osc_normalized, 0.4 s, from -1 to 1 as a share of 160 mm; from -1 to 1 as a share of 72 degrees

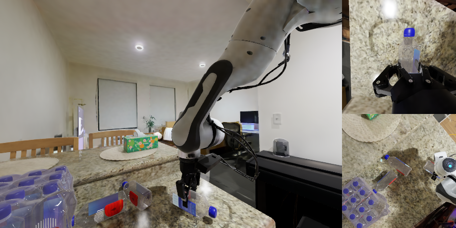R 407 -49 37, 0 0 -100, -9 100 0, 53. Camera 113 328 363, 72 -70 2, -70 -72 -2

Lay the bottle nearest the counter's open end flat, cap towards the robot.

[0.003, -0.004, 0.002, 0.000, 0.000, 0.000, 0.18]
